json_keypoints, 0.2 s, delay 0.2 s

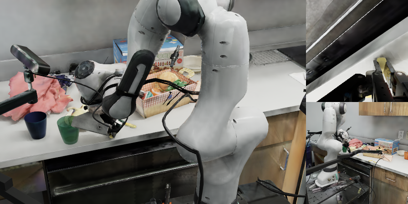R 438 218 215, 31 -26 -91, 63 78 -1, 12. Camera -766 389 1016, 84 -23 -49, -26 -97 0
{"arm": {"points": [400.0, 249.5, 324.3, 427.6, 206.0, 214.7, 447.5, 230.8, 214.5]}}

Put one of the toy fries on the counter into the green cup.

{"arm": {"points": [397.7, 248.7, 325.2, 429.0, 209.9, 215.6, 441.5, 225.5, 215.5]}}
